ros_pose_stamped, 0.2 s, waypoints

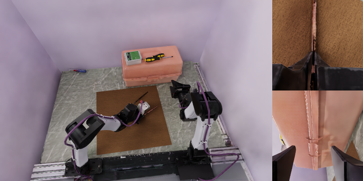R 451 -274 115, 100 3 -4, -4 0 -100, 61. L 284 -55 25, 44 -72 -54, -85 -53 0, 5. Camera -117 5 946, 55 -3 -84, -8 -100 -2
right_pose: {position: {x: 0.4507, y: -0.2740, z: 0.1155}, orientation: {x: -0.518, y: 0.501, z: -0.483, w: 0.498}}
right_gripper: {position: 0.0615}
left_pose: {position: {x: 0.2837, y: -0.0549, z: 0.0254}, orientation: {x: 0.766, y: -0.425, z: 0.420, w: 0.236}}
left_gripper: {position: 0.0047}

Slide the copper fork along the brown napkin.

right_pose: {position: {x: 0.4507, y: -0.2740, z: 0.1157}, orientation: {x: -0.518, y: 0.500, z: -0.483, w: 0.498}}
right_gripper: {position: 0.0608}
left_gripper: {position: 0.0278}
